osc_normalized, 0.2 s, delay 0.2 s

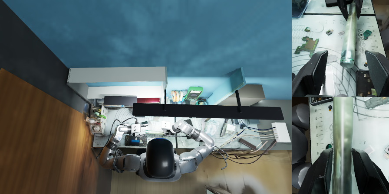R 172 -51 64, -23 58 -78, 94 -7 -33, 23. L 184 82 103, 3 -88 -48, -100 -4 0, 48. Camera 54 54 1105, 35 2 -94, 2 -100 -2

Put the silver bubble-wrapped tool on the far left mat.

[0.000, -0.002, 0.003, -0.005, 0.000, -0.008, 0.84, 0.000, 0.000, 0.000, 0.000, 0.000, 0.000, -0.13]
